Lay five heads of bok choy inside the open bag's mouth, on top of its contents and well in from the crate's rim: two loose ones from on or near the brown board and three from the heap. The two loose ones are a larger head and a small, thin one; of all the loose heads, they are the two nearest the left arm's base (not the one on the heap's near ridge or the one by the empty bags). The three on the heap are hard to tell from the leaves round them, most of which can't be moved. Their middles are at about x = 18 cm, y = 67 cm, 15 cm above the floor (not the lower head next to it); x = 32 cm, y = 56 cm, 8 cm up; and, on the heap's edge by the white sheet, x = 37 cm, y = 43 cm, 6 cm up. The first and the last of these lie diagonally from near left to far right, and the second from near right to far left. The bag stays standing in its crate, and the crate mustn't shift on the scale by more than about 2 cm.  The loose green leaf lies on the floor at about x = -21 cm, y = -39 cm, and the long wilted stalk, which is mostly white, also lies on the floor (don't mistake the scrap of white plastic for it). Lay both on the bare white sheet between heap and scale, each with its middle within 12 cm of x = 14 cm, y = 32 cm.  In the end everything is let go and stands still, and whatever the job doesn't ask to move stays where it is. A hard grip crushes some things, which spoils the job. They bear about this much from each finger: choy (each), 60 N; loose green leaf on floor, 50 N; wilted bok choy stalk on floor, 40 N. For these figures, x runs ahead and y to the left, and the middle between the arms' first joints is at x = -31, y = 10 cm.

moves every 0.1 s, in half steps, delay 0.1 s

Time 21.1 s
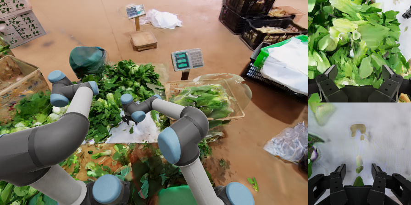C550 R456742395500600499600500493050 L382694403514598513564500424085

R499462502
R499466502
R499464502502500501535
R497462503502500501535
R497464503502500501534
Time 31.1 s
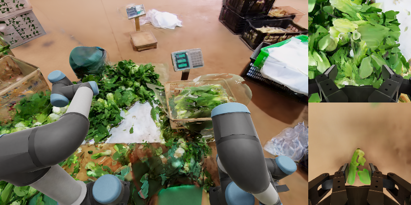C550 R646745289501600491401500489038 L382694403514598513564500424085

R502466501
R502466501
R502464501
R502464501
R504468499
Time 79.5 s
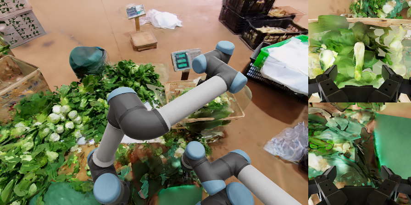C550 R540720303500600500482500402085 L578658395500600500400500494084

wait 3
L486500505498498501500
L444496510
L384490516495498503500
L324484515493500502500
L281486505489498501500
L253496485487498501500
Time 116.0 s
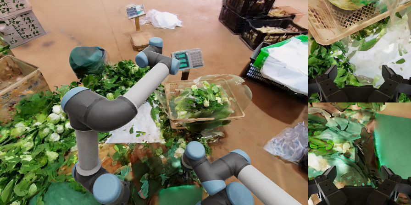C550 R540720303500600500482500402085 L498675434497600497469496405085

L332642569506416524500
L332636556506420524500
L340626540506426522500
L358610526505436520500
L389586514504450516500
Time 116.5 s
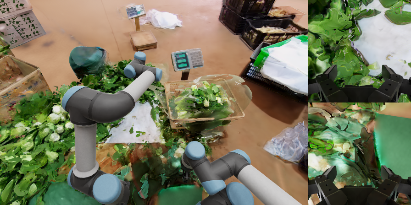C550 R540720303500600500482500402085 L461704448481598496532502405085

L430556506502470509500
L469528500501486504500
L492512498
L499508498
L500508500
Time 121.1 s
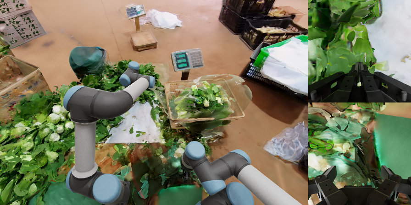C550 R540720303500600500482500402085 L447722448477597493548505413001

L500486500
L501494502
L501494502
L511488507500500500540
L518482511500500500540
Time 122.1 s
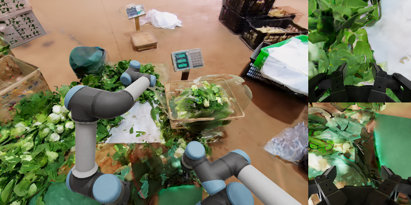C550 R540720303500600500482500402085 L449719449476597492549505413054

L504500501500502500508
hold
hold
hold
hold
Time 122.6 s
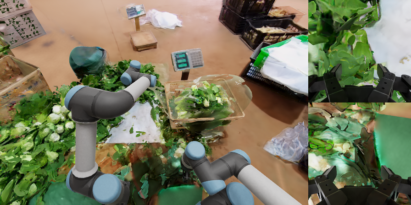C550 R540720303500600500482500402085 L450719449476597493548505412068

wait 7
L498504499499510498500
L496510499495522497500
L495520497496520499500
L493528496498508499500
L491534495
L490528497
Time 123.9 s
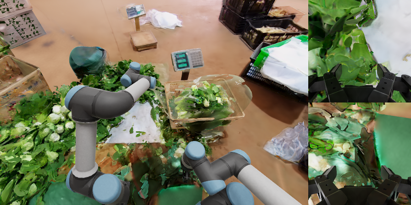C550 R540720303500600500482500402085 L449723449477597493539503408068

L492524498
L493520496
L493520496
L493516496
L492514498
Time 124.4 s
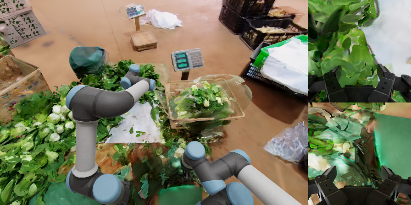C550 R540720303500600500482500402085 L448727449477597493539503408068

L495512497
L495510497499500502460
L495506497499500502460
L497504497499500502460
L499504498498500499460
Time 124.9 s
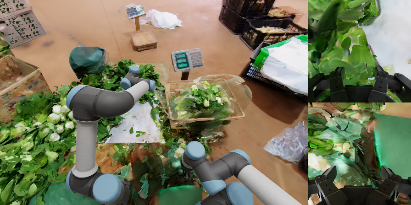C550 R540720303500600500482500402085 L448729449477597493539503408045

L499502498498500499462
L499504498498500499467
L499504498500500500467
L499504498500500500467
L499504496
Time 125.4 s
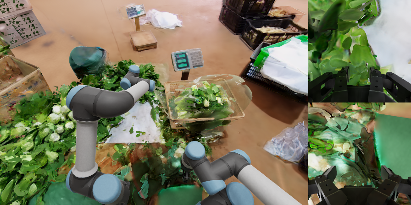C550 R540720303500600500482500402085 L448729449477597494539503408032

L499504498
L499504498
L499504498
L499492496
L499480496
L499470498
L500466500500500500471
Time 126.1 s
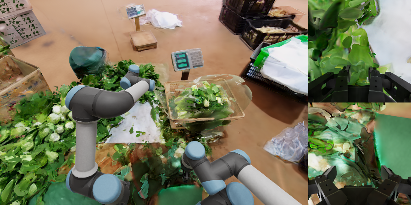C550 R540720303500600500482500402085 L447727449477597493539503408026

L500464500500500500477
L500460500500500500491
L499464502
L500500500
L500500500
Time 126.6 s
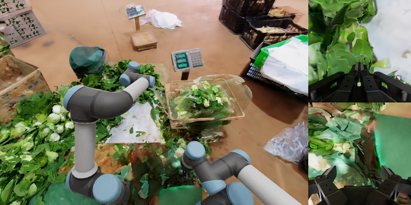C550 R540720303500600500482500402085 L447721449477597493539502408001

hold
L500486500
L500494500
L500494500
L511496505502490501540
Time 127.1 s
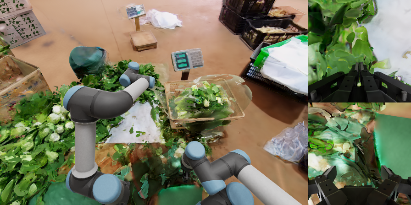C550 R540720303500600500482500402085 L447721448477597493539502408001

L522496510504482501540
L530498512506476502540
L530500512506476502540
L530502512506476502535
L530504512506478502523
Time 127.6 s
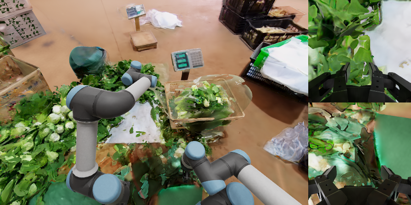C550 R540720303500600500482500402085 L452721451477597493552506415043

L523504508504484501512
L512502503502492501500
L504502501
hold
hold
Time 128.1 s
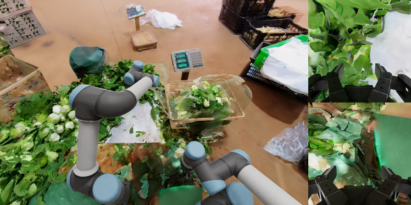C550 R540720303500600500482500402085 L455721452477597493560508420060

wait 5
L500508500
L498514499
L496520499
L495518497
L493518496
L493516496
L492516498
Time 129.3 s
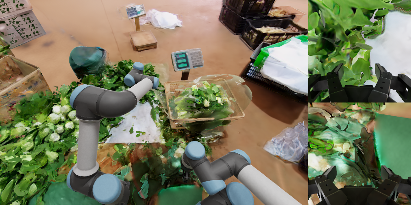C550 R540720303500600500482500402085 L455725452477597493559508420060

L492514498
L492514498
L490512497
L490512497
L490510497
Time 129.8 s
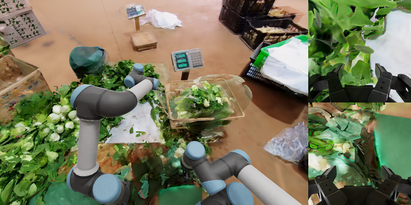C550 R540720303500600500482500402085 L455727452477597493559508420060

L492510498
L492508498
L492508498
L492508498
L492510498
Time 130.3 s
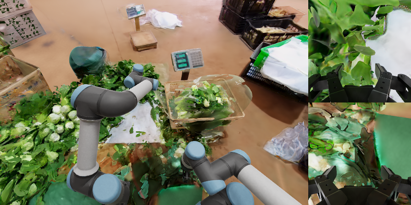C550 R540720303500600500482500402085 L454729452477597493559508420060

L490510497
L490508497
L490508497
L492508498
L492510498
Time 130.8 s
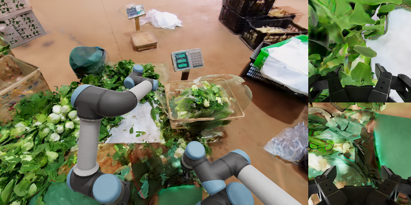C550 R540720303500600500482500402085 L454730452477597493559508420060

L492508498
L492508498
L492506498499500502460
L492504498499500502460
L493504496499500502460
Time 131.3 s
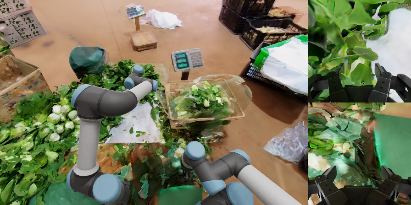C550 R540720303500600500482500402085 L454731452477597493559509420052

L495504497500500500460
L495500497498500499461
L493502496498500499465
L493504496498498501466
L493506496499498502469
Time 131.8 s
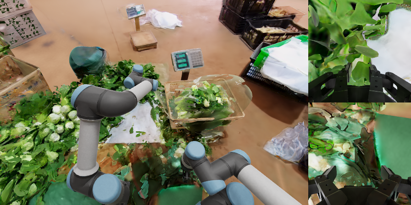C550 R540720303500600500482500402085 L454730452477597494559509420031

L493506496498498501469
L493506496498500501470
L493506496
L493506496
L493506496
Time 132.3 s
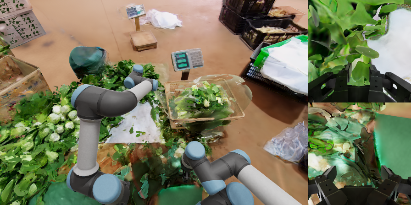C550 R540720303500600500482500402085 L454730452477597494559509420030

L493506496
L493506496
L493506496
L493506496
L493506496
L493506496
L493506496
L493506496
L493506496
L493506496
L493506496
L493506496
L493506496
L493506496
L497496495
L500486494
L502484492
L502484494500500500475
L501490498500500500480
L499490498500500500488
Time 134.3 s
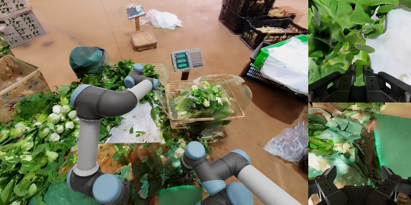C550 R540720303500600500482500402085 L454727451477597493559509420007

L499488496
L499492496
L499492498
L501496498
L500494500
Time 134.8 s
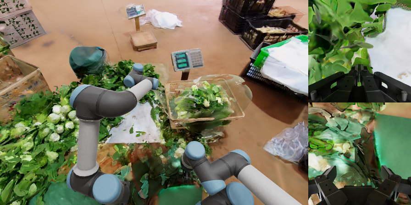C550 R540720303500600500482500402085 L454726451476597493559508420001

L500494500
L500494500
L500496500
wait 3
L510500503507502504540
L517500507514504510540
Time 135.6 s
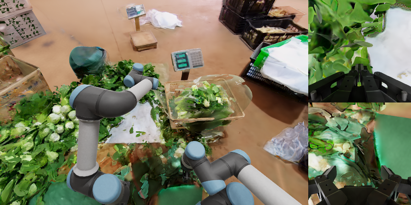C550 R540720303500600500482500402085 L454726451476597493559509420002

L517502505514504510540
L515502506514504510535
L517502505512504509523
L519502505514506510512
L512500503509504506500
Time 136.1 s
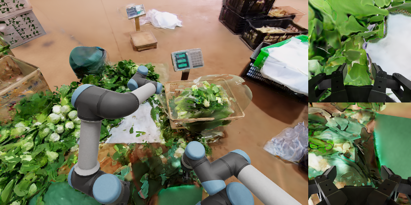C550 R540720303500600500482500402085 L458726452469595505556522420048

hold
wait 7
L498506499
L496512501
L496514501
L494516500
